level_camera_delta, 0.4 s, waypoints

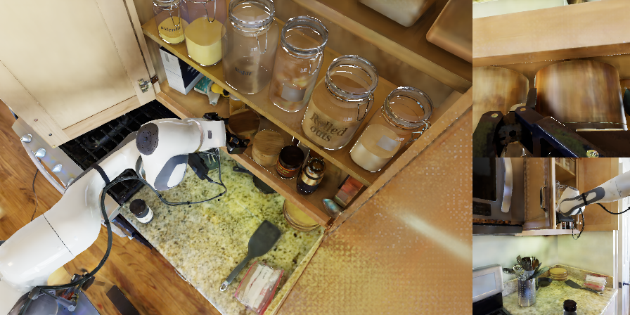R 13 821 508, 59 66 46, -61 0 79, 88. Camera 1361, 1 89 46, 100 -1 0

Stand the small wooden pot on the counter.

R503501498499500501487
